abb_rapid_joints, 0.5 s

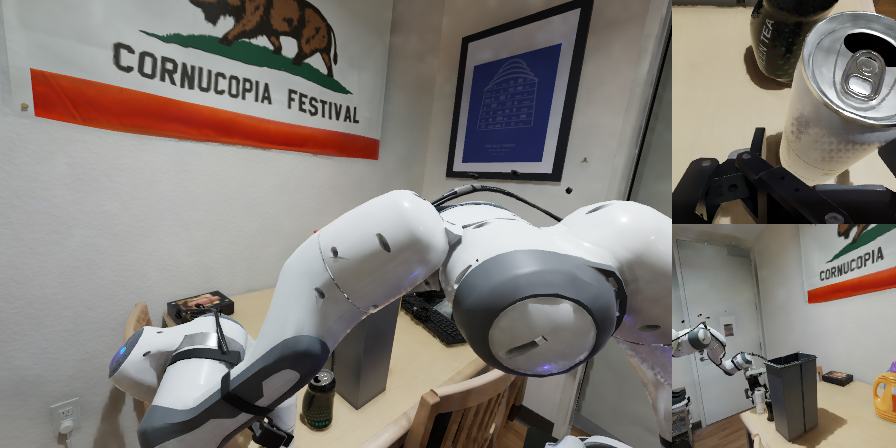R joints 39 54 -15 -78 -20 98 -45, 578 167 63, -20 -68 -70, -97 21 7, 82. Camera 194 502 569, 62 -76 -17, -76 -64 7
MoveAbsJ [39.2,54.0,-14.6,-78.4,-20.1,97.9,-45.2], vmax, fine, tool0;
g_MoveTo 82.0;

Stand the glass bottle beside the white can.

MoveAbsJ [39.6,48.5,-14.5,-72.7,-17.5,89.5,-45.0], vmax, fine, tool0;
g_MoveTo 87.0;
